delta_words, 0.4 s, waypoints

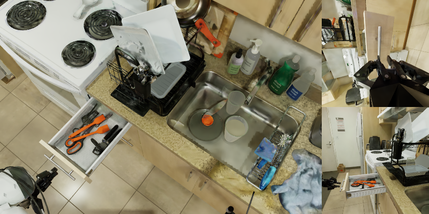R -532 1361 316, 56 35 75, -20 94 -28, 32. Camera 1273, -1 90 44, 100 1 0

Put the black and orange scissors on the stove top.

R left 6 up 100 near 12 tipnear 14 cw 3 tipleft 14 close 6
